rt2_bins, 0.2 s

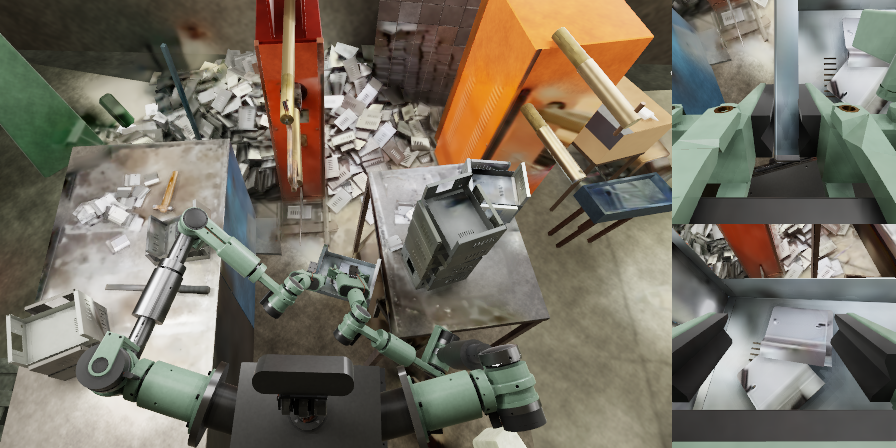R 444 -80 70, 69 11 -72, -8 -97 -22, 69. L 411 27 85, 44 -12 -89, -26 -97 0, 12. Camera -104 -48 1385, 49 1 -87, 3 -100 1

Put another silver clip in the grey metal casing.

0 131 127 153 133 124 132 19 128 128 128 128 128 128 255
